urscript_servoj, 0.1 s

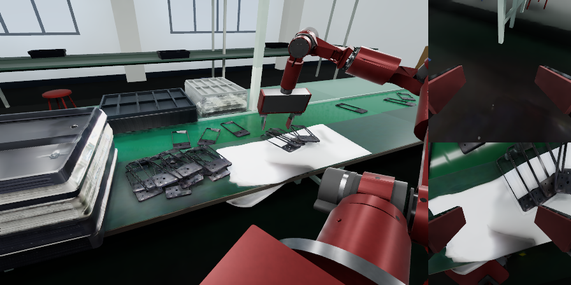R joints 77 26 -60 -89 103 96 54, 364 -717 127, 20 -19 -96, -69 -73 0, 92. L joints -80 -90 105 -102 16 45 -19, 575 406 -357, 75 -2 -66, -2 -100 1, 91. Torso joints 270. Base. Head -48 30. Camera 67 -39 457, 58 -64 -50, -74 -67 0
servoj([1.3514, 0.4579, -1.0472, -1.5613, 1.7988, 1.6697, 0.9372]) # right
rq_move(1) # right
servoj([-1.4020, -1.5672, 1.8290, -1.7744, 0.2868, 0.7864, -0.3376]) # left
rq_move(2) # left
set_torso([0.270])
set_base([0.000, 0.000, 0.0000])
set_head([-0.8368, 0.5224])

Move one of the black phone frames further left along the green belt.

set_base([0.008, -0.002, 0.0204])
set_head([-0.8342, 0.5214])
